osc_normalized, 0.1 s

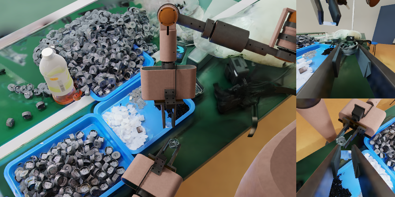R 383 24 152, -52 33 -79, 52 85 2, 19. L 339 38 94, 41 -91 0, -91 -41 0, 25. Camera 35 338 988, 45 -31 -84, -57 -82 0

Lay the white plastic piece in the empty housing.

[-0.077, 0.028, -0.022, -0.001, -0.003, 0.050, 1.00, 0.000, 0.000, 0.000, 0.000, 0.000, 0.000, 1.00]
